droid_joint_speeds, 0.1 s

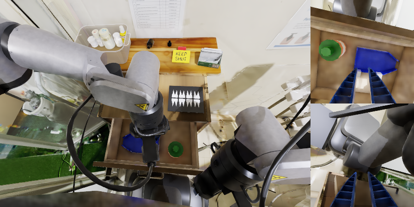R joints -79 -69 98 -144 92 -52 -33, 61 -113 -61, -45 22 -86, -38 83 41, 24. L joints -96 46 -91 -117 -79 -70 -14, 204 58 -40, -27 2 -96, -26 96 9, 23. Camera 135 -10 444, 39 13 -91, 10 -99 -9

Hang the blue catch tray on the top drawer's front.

[0.00, 0.00, 0.00, 0.00, 0.00, 0.00, 0.00, 0.77, 0.29, -0.25, -0.19, 0.26, -0.33, 0.21, 0.55, 0.78]
